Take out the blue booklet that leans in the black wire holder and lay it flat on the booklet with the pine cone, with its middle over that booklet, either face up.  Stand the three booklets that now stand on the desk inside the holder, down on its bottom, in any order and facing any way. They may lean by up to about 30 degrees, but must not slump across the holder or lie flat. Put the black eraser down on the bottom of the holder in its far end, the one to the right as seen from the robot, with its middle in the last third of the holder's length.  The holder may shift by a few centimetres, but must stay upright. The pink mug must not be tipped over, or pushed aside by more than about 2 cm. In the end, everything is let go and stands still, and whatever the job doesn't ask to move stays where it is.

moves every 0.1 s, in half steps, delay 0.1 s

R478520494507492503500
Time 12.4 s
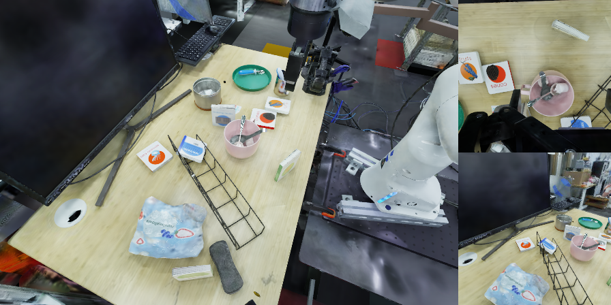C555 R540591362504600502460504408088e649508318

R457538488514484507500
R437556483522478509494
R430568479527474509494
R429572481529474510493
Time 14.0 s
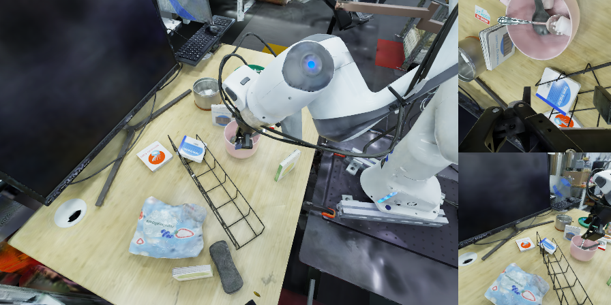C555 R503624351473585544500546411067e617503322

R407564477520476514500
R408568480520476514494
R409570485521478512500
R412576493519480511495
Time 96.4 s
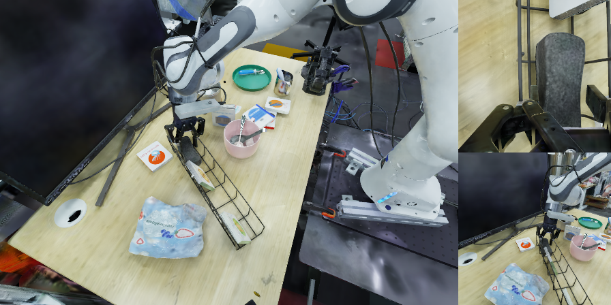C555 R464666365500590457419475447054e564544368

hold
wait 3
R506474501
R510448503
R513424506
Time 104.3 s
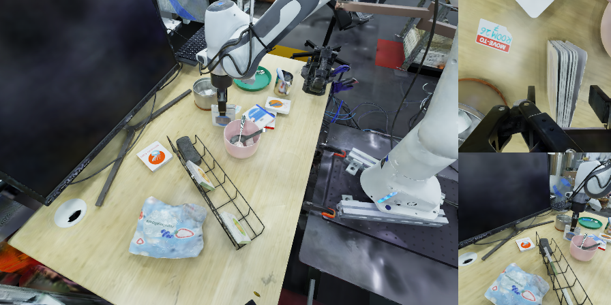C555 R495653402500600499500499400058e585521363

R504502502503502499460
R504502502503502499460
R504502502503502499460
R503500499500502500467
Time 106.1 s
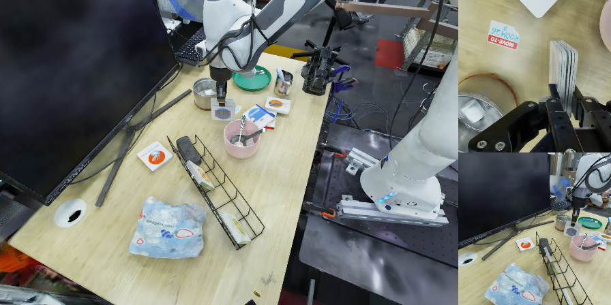C555 R495645404500600502496502400016e587518359

R503382484500520496490
R502386481500520496490
R501394467500522496490
R500398453500524496490
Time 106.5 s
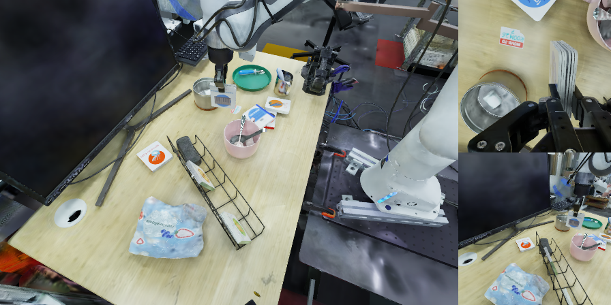C555 R495628403501600506485506401016e592512352

R500418431500528496490
R500434413500530496490
R501458398500530496490
R504478391500528496490
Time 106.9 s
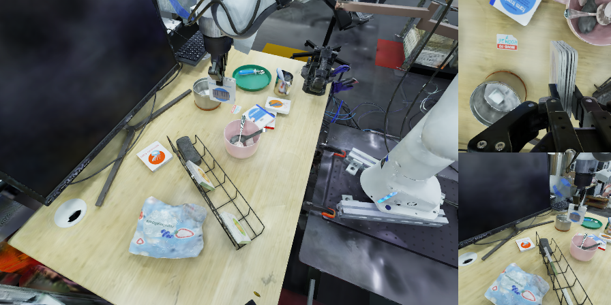C555 R494619396503600508473508404016e595510346

R509492389500528496490
R512498393500526496490
R513500395501526494490
R512498397503526495490
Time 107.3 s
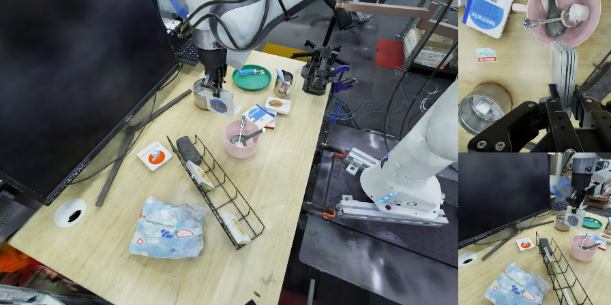C555 R493619379505600508459509409016e596508341

R512498397503526495490
R513496400503526493490
R515496401505524494490
R514496402505524494490
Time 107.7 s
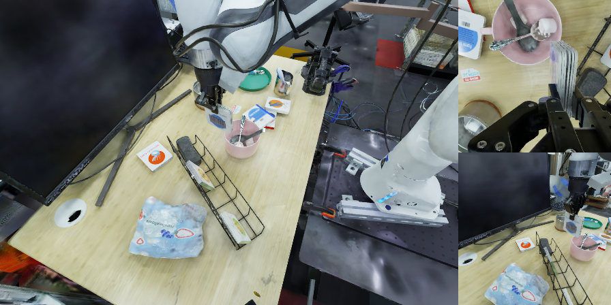C555 R492620366507599508449511415016e596508338

R513496404505524494490
R512496406505524494490
R511496408508524493490
R510496407508524493490
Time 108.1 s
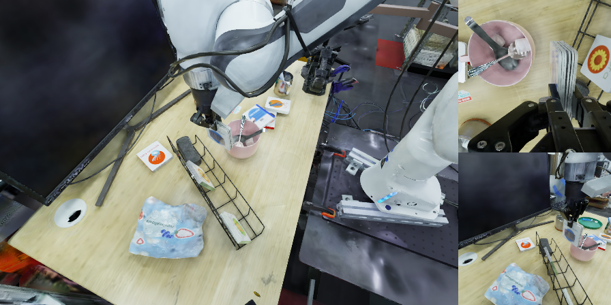C555 R492621351509599509439513422016e596508335

R508498406508524493490
R506500405505524494490
R503502406505524494490
R502504405503524493490
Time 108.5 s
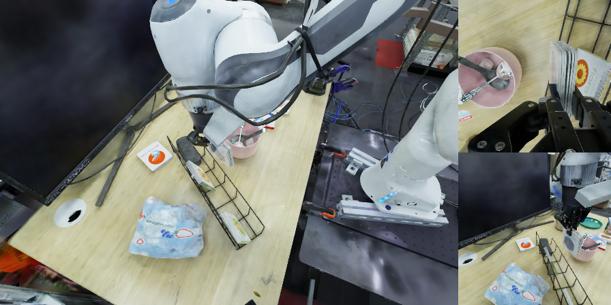C555 R493622337511599511430516431016e595508332

R497508405504524491490
R493512405504526491490
R490530415504522491490
R489548426502518492490
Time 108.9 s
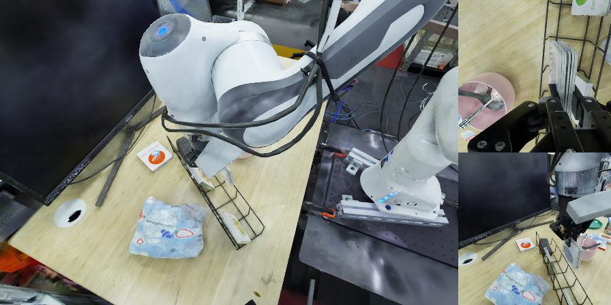C555 R494624323514598512422519441016e593509331

R490568451499512493490
R490582471499506493490
R486586484
R486580491
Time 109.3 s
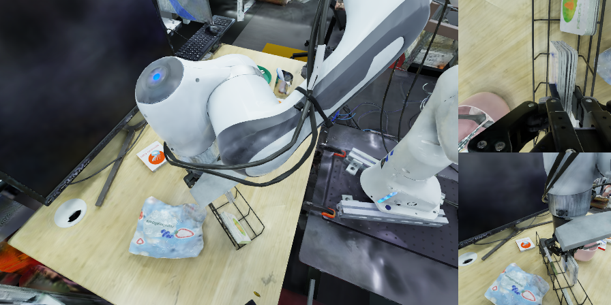C555 R494635316517598513419522446016e585512332

R488570492
R490544493
R492532494
R492524494
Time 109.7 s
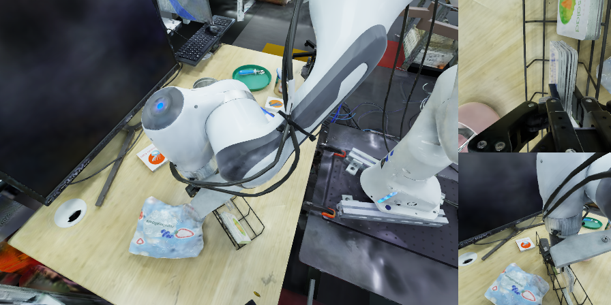C555 R494644316518598512419522446016e580515334

R491522496
R493522497
R494522495
R494522495
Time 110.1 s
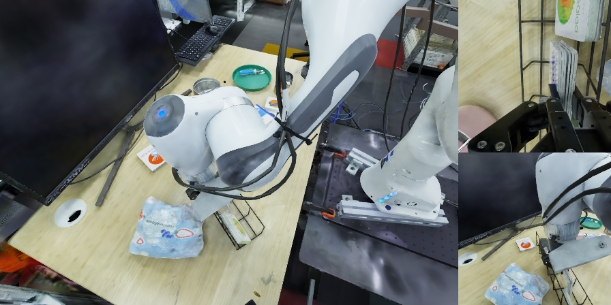C555 R493647316518598512419522446016e578517335

R495522496
R495522496
R495516496
R495510496
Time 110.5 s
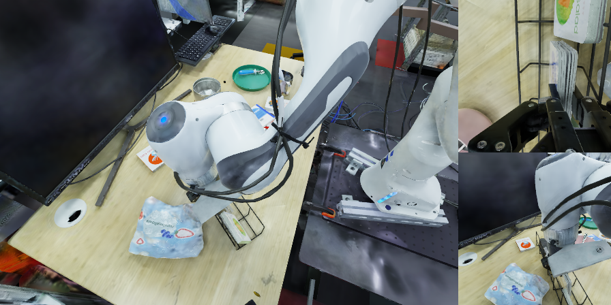C555 R493650315518598512419522446016e576518335

R495504497
R495500497
R495498497
R495498497
R494498499
R496498500
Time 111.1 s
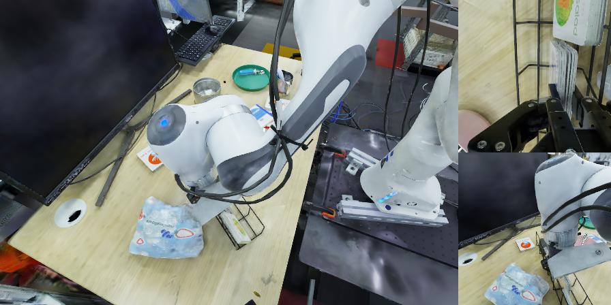C555 R493651315518598512419522446016e576518335

hold
hold
hold
hold
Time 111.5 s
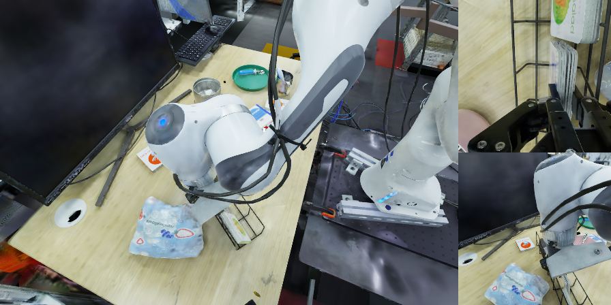C555 R492651315518598512419521446016e575518335

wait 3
R500502500
R496506498
R494510499
R492512498
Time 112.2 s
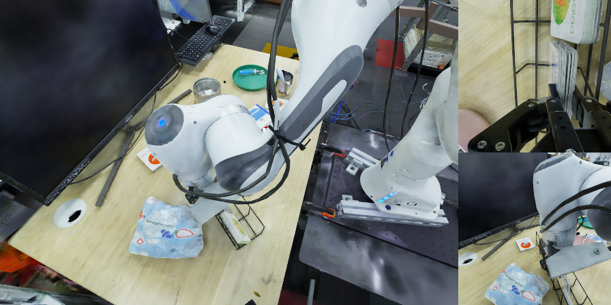C555 R492651315518598512419522446016e575519335

R494512499
R494508499
R496506498
R498506499
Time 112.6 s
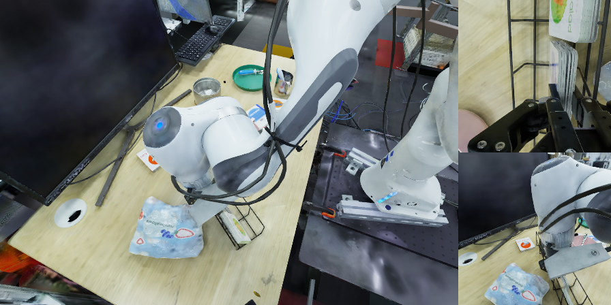C555 R492652315519598512419522446016e574520335

R500504500499502502514
R504504502499502502509
R498476499499502502509
R494448495
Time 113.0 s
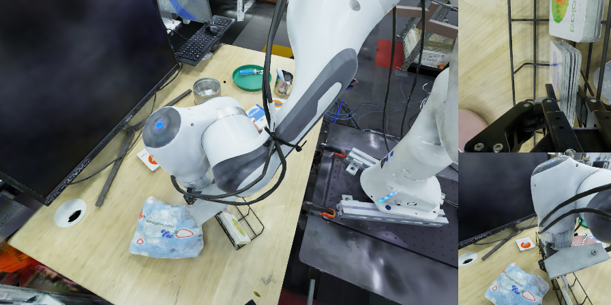C555 R492652315519597512419522446025e574519335

R489422490
R487400485
R496390485
R504388487
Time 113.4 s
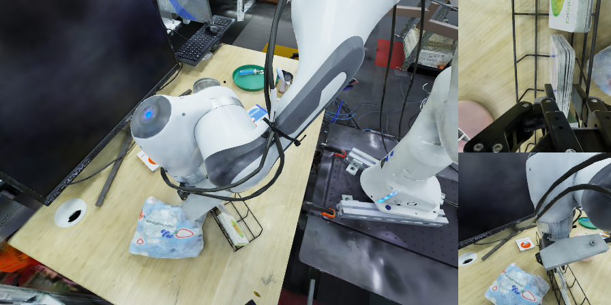C555 R489644315518598513418522447025e576518334

R512390490496496498522
R514394494496496498522
R516396494495496497538
R516396494495498497529
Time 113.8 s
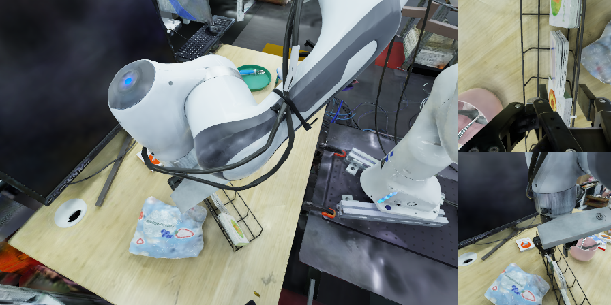C555 R487627314518597514418522448046e582514332

R516424494495498497519
R514452494494496499510
R515480492494496499500
R515494492495496497500
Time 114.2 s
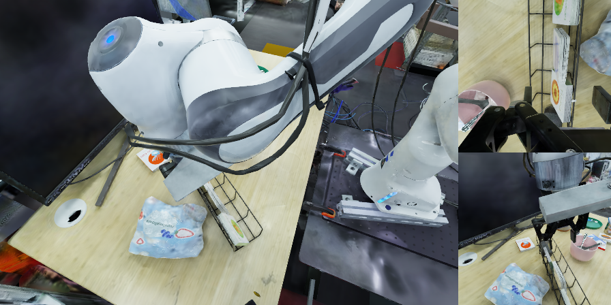C555 R487618314517597514418522448066e586512331

R517498493495498497500
R517498493495498497500
R513498495495498497500
R512498499
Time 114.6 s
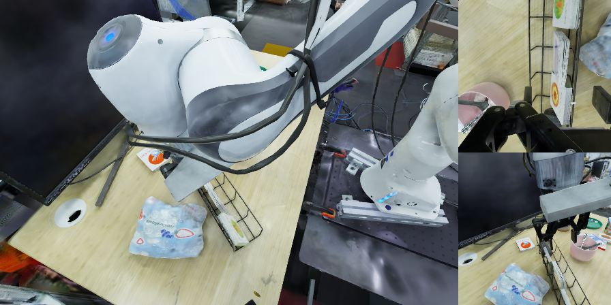C555 R488618313518598512418522447066e586511330

R510498503
R507498503
R504498502
hold
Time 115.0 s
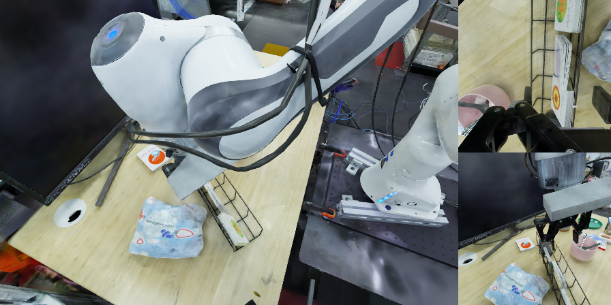C555 R489618313519598512419522446066e587511331

hold
hold
hold
hold
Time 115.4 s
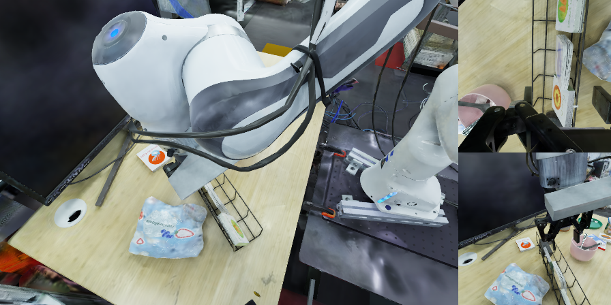C555 R490617313519598512419522446066e588511330

hold
hold
hold
hold
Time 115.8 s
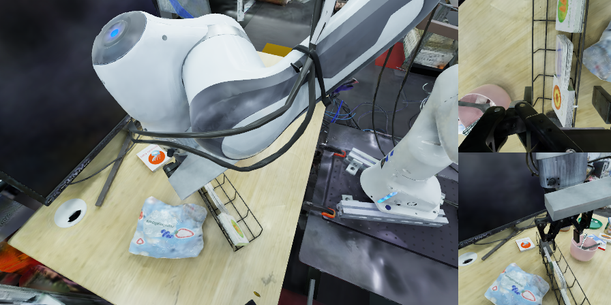C555 R490617313519598512419522446066e588511330

hold
hold
hold
hold
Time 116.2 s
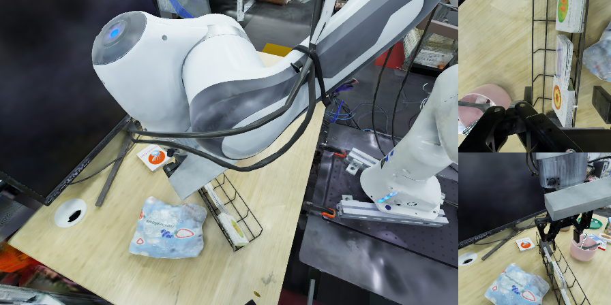C555 R490617313519598512419522446066e588511330

hold
hold
hold
hold
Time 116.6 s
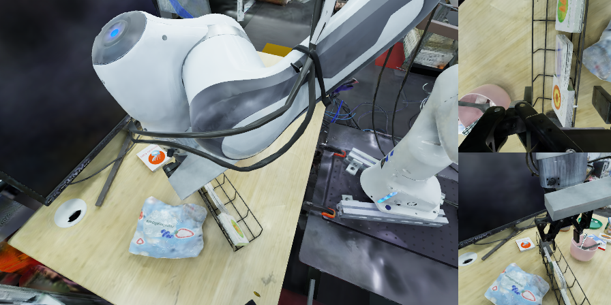C555 R490617313519598512419522446066e588511330

done
